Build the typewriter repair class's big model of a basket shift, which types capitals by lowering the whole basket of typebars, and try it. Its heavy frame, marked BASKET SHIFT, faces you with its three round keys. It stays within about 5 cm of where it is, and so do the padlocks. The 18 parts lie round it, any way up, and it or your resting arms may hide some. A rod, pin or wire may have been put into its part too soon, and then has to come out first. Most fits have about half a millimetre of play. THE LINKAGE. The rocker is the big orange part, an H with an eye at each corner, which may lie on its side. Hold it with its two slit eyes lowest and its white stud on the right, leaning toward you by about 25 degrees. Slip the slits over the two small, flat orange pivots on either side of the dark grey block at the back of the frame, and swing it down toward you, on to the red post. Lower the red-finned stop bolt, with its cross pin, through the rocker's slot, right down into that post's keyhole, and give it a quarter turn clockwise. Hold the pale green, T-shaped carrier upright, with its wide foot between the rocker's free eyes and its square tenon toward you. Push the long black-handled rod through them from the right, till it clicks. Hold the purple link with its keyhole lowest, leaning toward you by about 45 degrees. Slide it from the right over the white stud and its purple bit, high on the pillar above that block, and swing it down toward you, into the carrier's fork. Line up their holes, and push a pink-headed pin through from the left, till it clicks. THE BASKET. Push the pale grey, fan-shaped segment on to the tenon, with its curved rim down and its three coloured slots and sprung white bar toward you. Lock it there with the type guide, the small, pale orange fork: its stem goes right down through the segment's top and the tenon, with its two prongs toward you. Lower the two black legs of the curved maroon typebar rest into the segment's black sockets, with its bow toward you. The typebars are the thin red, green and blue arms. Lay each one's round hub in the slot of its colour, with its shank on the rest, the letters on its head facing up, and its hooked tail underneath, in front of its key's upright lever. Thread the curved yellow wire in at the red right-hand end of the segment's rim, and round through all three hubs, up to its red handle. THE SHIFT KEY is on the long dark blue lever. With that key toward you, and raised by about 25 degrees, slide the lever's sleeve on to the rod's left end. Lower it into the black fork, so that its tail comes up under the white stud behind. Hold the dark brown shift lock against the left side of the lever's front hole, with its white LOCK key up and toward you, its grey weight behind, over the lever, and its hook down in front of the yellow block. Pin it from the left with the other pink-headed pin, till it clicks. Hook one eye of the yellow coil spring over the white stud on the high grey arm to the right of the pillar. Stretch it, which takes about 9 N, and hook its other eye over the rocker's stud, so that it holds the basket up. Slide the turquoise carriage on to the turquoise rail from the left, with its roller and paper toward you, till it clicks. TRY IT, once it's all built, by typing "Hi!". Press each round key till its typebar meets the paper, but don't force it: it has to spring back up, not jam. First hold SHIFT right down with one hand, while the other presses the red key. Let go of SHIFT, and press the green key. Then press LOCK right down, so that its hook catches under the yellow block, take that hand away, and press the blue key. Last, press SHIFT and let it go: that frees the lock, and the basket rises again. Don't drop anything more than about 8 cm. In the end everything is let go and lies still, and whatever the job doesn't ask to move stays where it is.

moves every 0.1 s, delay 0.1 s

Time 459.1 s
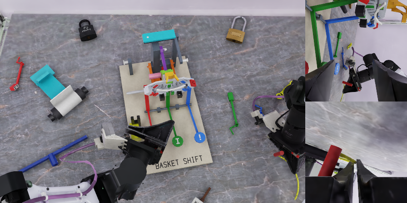C565 R592713295497589455584526548004 L503683316535520591516403516060

R501511500499502499497
R501512499
R501512498498502499497
R502512498498502499497
R502512498498502498497
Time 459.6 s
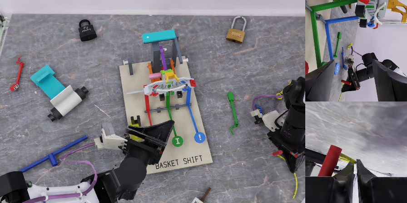C565 R592715296497590456585525546004 L503683316535520591516403516060

R502510497
R501508497
R501506496
R501506496
R501506495
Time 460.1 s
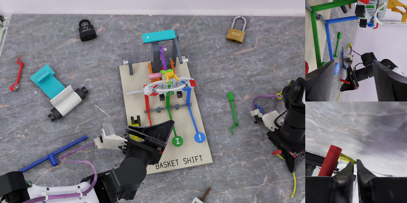C565 R593716296497590456586524545004 L503683316535520591516403516060

R501506495
R501505495
R500503495
R500503496
R500502497
R500500500
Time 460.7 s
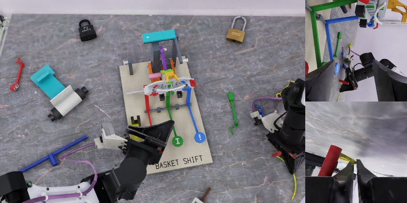C565 R593717295498589454586525545004 L503683316535520591516403516060

R500500500
hold
hold
R500500501500500500514
R500500501500500500506
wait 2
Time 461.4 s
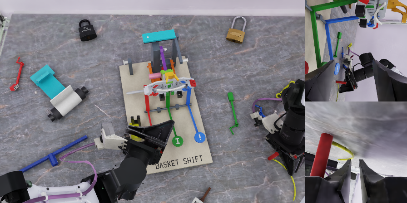C565 R593718295498589454586525545009 L503683316535520591516403516060

hold
hold
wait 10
R499492502
R499485503500499500500
R499480504
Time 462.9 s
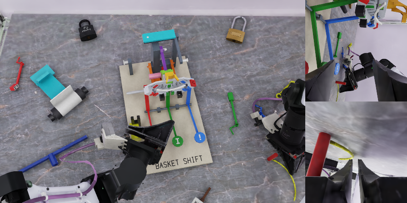C565 R593717295498589454586525544008 L503683316535520591516403516060

R498477503
R498471503
R498466504
R499457506
R498452506
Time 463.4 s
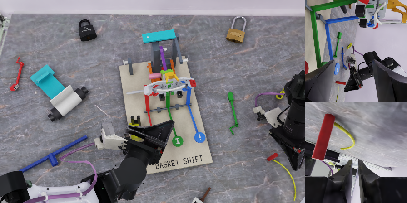C565 R594709297498588453586525544008 L503683316535520591516403516060

R501456505506500499507
R504463504509501498507
R509477505515501496519
R513488510520501495514
R518497515525502494521
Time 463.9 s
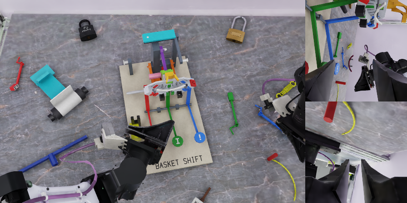C565 R595697300500593463587519545028 L503683316535520591516403516060

R520504518528501493513
R521506522530500492509
R522506527531499491500
R522505530532499491500
R523505532533499491500
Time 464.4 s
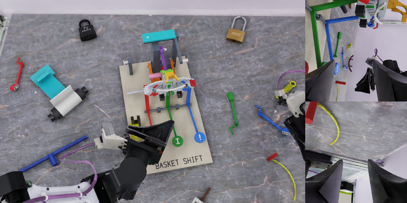C565 R601698303505599490590500544040 L503683316535520591516403516060

R524504532533499490500
R524503534534499490500
R525500536535499490500
R524499538535499490500
R518496535529498492500
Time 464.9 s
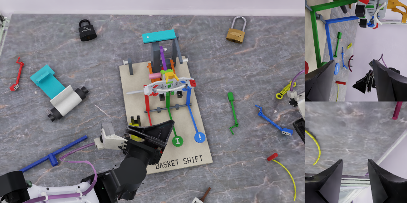C565 R608701306514597518590480538040 L503683316535520591516403516060

R516494535528497492500
R515493534526497492500
R516494530526498493500
R513491527522497494500
R512489528521497494500
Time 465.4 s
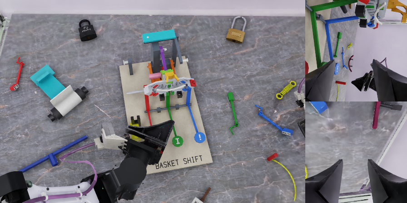C565 R612703310519591536590468531040 L503683316535520591516403516060

R511488527521497494500
R511490526521497493500
R512490524521498493500
R512488525520498493500
R510486524518497494500
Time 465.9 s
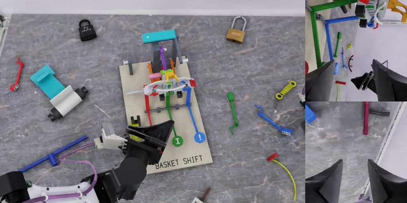C565 R615704313522586547589462527040 L503683316535520591516403516060

R508485522515497495500
R505485519513497495500
R504486517512497495500
R503487515511497496500
R503488515510497496500
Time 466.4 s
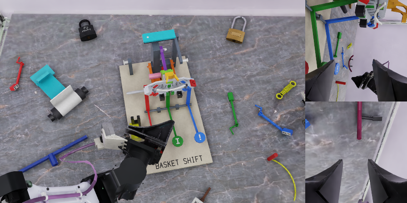C565 R616703314524583551588459525040 L503683316535520591516403516060

R503489514509497496500
R504491512507498497500
R503494509505499498500
R503496506503499499500
R502497503
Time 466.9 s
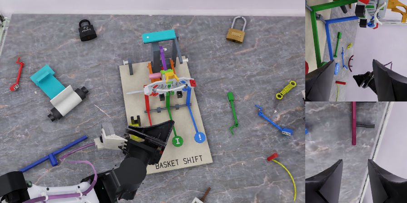C565 R616700318524578558586455524040 L503683316535520591516403516060

hold
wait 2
R501503500
R501506501
R501508502
R502511502
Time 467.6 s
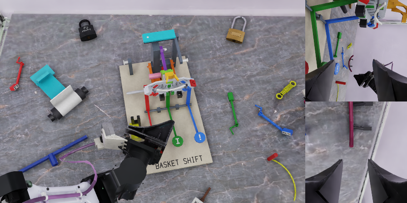C565 R617700319525577559586454523040 L503683316535520591516403516060

R501515502
R501515501
R501515501
R501514502500500500500
R501513502
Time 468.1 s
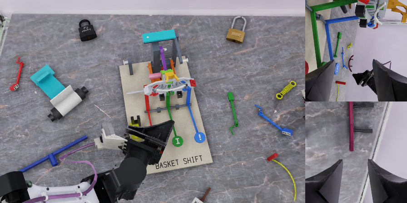C565 R617703320525577559586454523040 L503683316535520591516403516060

R501514502
R502513503
R502512502
R501513501
R501514501
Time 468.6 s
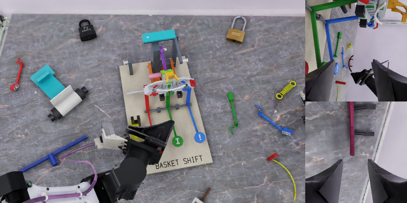C565 R618706321525576560586454523040 L503683316535520591516403516060

R500514501
R500514503
R499513504
R499510504
R499510505
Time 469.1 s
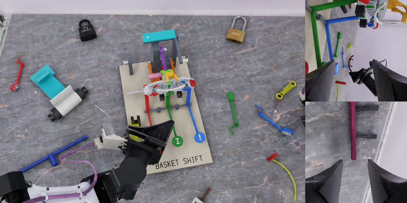C565 R619709322525576560586454523040 L503683316535520591516403516060

R500510505
R501510505
R501510505
R502509506
R501507506
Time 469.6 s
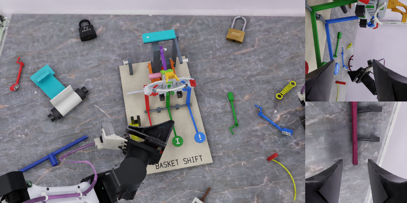C565 R619712323525577559586454523040 L503683316535520591516403516060

R501505505
R501502504
R501501504
R500502504
R500502503
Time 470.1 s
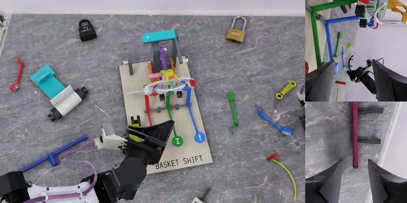C565 R619713323525577559586455523040 L503683316535520591516403516060

R500500503
R501497504
R501497503
R501498502
hold
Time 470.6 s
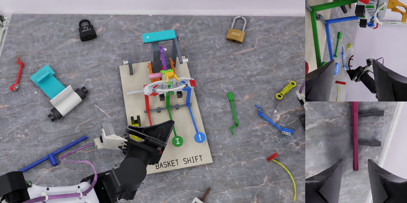C565 R619713324524577559586454524040 L503683316535520591516403516060

hold
hold
R501501498500500501460
R502501498500500501460
R502492498500500501475
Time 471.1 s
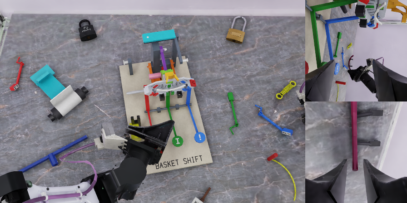C565 R620713324525577559586454523007 L503683316535520591516403516060

R501482498500500501494
R500474499500500501494
R499468497501499500494
R498476496
R497488493
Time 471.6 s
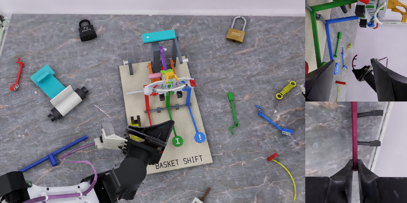C565 R620704326526575561585452522007 L503683316535520591516403516060

R496499492497500502494
R497501492497500502494
R499500494
R500498495
R500497497
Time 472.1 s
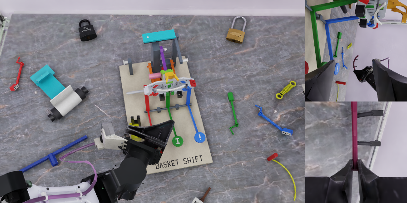C565 R620705324525577559586454523007 L503683316535520591516403516060

R500496499
R500496500
R500497501
hold
hold
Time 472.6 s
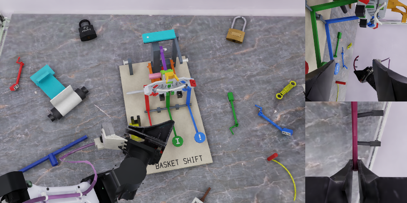C565 R619704324525577559586454523007 L503683316535520591516403516060

hold
R487497493499494501494 L496500489499501500500
R474493486498489502494 L492501477497502500500
R463490479496484503494 L487502467496503500500
R467498480495487503494 L488501473497502500500
R460506478491484504494 L484505475495501500500
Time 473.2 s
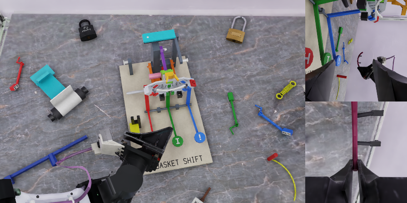C565 R615696322521574564584453528007 L502681308540521589516403516060

R455512476488482505494 L479512475493501501500
R452511474488481505494 L475516470491503501500
R449505475489480505494 L470517479489504500500
R449504475489479505494 L467520490488504500500
R451507476488480505494 L468525496487505501500
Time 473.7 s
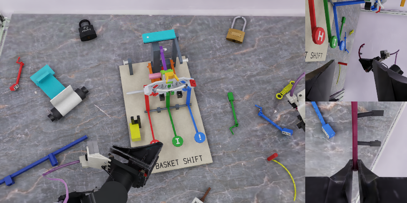C565 R600692317506578562578457546007 L494682300545526586513403523060

R451504479488480504494 L472528509486506502500
R451499482489479504494 L479528518486508501500
R455496486490480504494 L485526521488509501500
R456493488491480504494 L494522508491509502500
R455494488490480504494 L504513495495510501500
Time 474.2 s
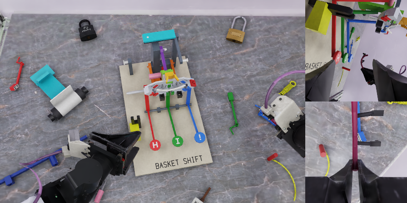C565 R584689313489583555566465567007 L481690310543539582513408537060

R457495488491482503494 L508504489499509500500
R456495490491481503494 L505503492500506500500
R456495491490481503494 L503503495500504501500
R459496492490482503494 L501503496
R457496494490482503494 L501502498
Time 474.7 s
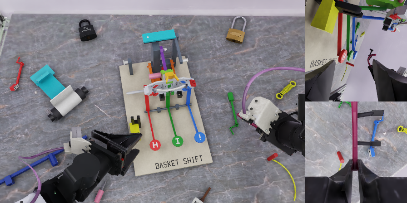C565 R568684312475585546549471582007 L484690308549540578515409538060

R457496495489481503494 L500502499
R459497495490482503494
R458495498490482503494
R458495498490481503494
R459495499490481502494
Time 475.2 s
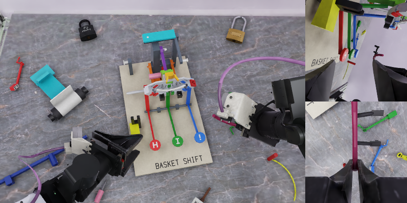C565 R553678314464587533531478592007 L484691308550540577516408537060

R458495501491480502494
R458496501490480502494
R460496501491481502494
R459496503490480502494
R458496503490479502494
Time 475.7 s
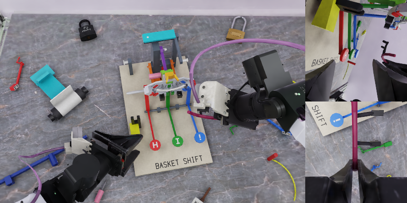C565 R537673319455587520512483598007 L484691308550540577516409537060

R463498501490481502494
R464499502491481501494
R469501499490483501494
R474502498491485500494
R478504498491487500494
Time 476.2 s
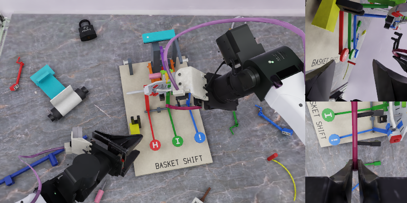C565 R524668326450586508494487599007 L484691308550540577516409537060

R482506496491488500494
R484507496492490500494
R488510497493492500494
R493513496493494499494
R495514498494495499494
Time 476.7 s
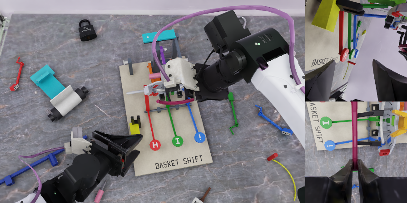C565 R521667329450586502487490599007 L484691308550540577516409537060

R495513497494496500494
R495513498495497500494
R495513499495497500494
R494513500495497500494
R494513501495497500494
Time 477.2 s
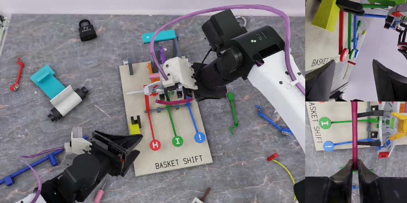C565 R520668330450586501486491599007 L484691308550540577516409537060

R495513499495497500494
R496512498495497500494
R496511497496497500494
R496510497496497500494
R497510497496497500494
R497510497496497500494
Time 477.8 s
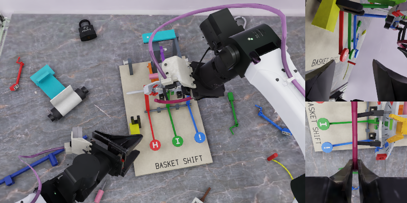C565 R519669330450586500485492599007 L484691308550540577516409537060

R497509497496498500494
R498506497497498500494
R499505497
R500503498
hold
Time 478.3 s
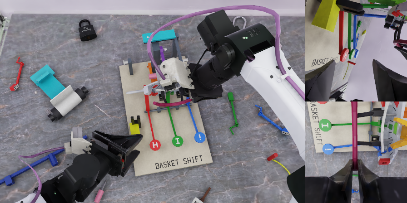C565 R519672330450586496483495598007 L484691308550540577516409537060

R500498498
R500498499
R500498499
R500498499
R500498499
R500498500
hold
R500498500
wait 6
R499499499
R497500497
R498500497
R499500498
R500500497
R500500497
R500500497
R500500497
R500500497
R500501498
R499503498
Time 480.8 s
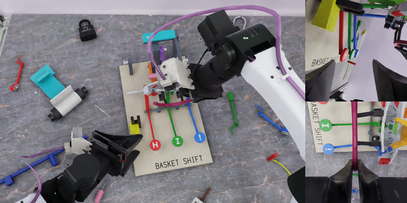C565 R519671330449586496483495598007 L484691308550540577516409537060

R499503500
R499503500
hold
hold
hold
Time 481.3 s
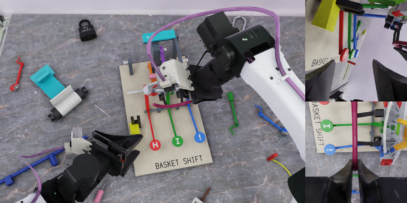C565 R518672329450586496483495598007 L484691308550540577516409537060

hold
hold
hold
R500501501
R499502502
R499502502
R499502502
R500502502
R500502501
R500502501
R500501501
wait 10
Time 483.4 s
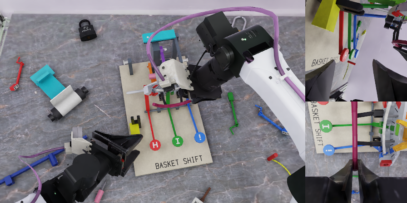C565 R518672330449586496483495598007 L484691308550540577516409537060

hold
R500500501
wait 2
R500502500
R500502500
R500503500
R500503500
R500504500
R500504500
R500504500
R500506500
R500507500
R500508500
R500508500
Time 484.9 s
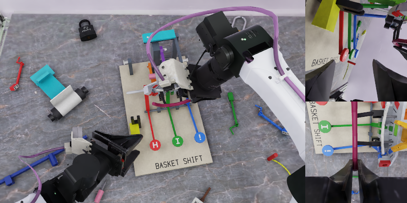C565 R518672330449586496483495598007 L484691308550540577516409537060

R500507500
R501506499
R501506499
R501505500
R500503500
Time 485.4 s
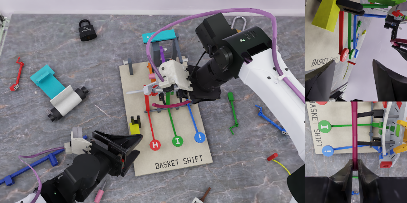C565 R518674330450586496483495598007 L484691308550540577516409537060

hold
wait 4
R501501501
R502502501
R502503501
R502504501
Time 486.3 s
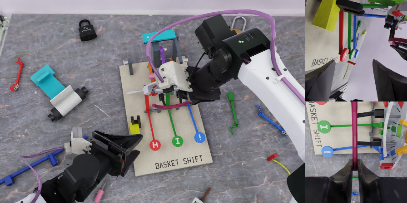C565 R518675330450586495483495598007 L484691308550540577516409537060

R502504501
R502503501
R502501501
R502501501
R502501501
R502501501
R501501501
R502496498
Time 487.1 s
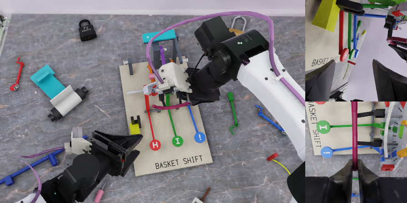C565 R518676330450586495483495598007 L484691308550540577516409537060

R502491495500501501494
R502493495
R501495496
R500496497500500500516
R498498497500499500516
R499499498500499500514
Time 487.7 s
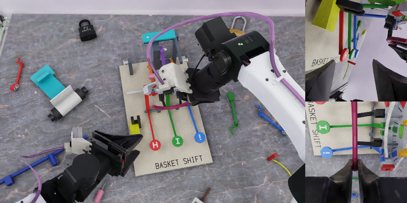C565 R518676330449586496483495598021 L484691308550540577516409537060

R500500499
R500500500
R499500500
R500499500
hold
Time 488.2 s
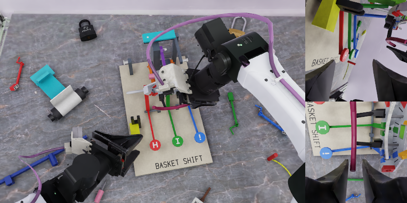C565 R518677330449586496483495598022 L484691308550540577516409537060

R500498499
R500498499
R500498499
R500498499
R500498499
R500498499
R500498499
R500498500
R500498500
R499498501
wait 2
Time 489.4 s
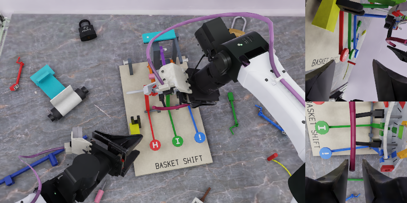C565 R518676331449586497483494598022 L484691308550540577516409537060

hold
hold
hold
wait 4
R505493500500500499500
R510487501
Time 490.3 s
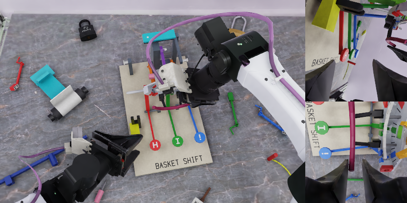C565 R518676331449586496483494598022 L484691308550540577516409537060

R516480502499504499505
R522477502498507498505
R525487503496514495507
R526497503495521493500
R525508502493525491500
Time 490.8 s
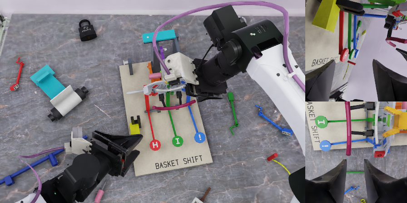C565 R522669333450587500489494599029 L484691308550540577516409537060

R525512503493529490500
R527515504493531490500
R527516507494532490500
R527515509495533490500
R526514511496533491500
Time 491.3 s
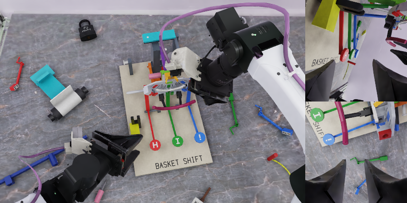C565 R529674333461592505519503598029 L484691308550540577516409537060

R526516511496533490500
R526519511496533490500
R526522511496533490500
R526525510496533490500
R526525510496533490500
